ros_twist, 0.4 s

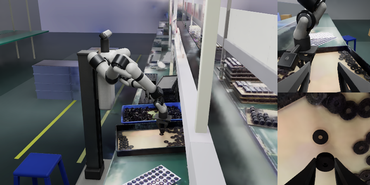R 396 -308 52, -1 9 -100, 98 -20 -2, 27. L 322 -150 196, -2 -100 0, -100 2 0, 41. Camera 373 -1759 824, -8 94 -34, 100 9 0

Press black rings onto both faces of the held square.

right_twist: {linear: {x: -0.079, y: 0.064, z: 0.089}, angular: {x: 0.66, y: -0.11, z: -0.05}}
right_gripper: {position: 0.023}
left_twist: {linear: {x: 0.000, y: 0.000, z: 0.000}, angular: {x: 0.00, y: 0.00, z: 0.00}}
left_gripper: {position: 0.042}
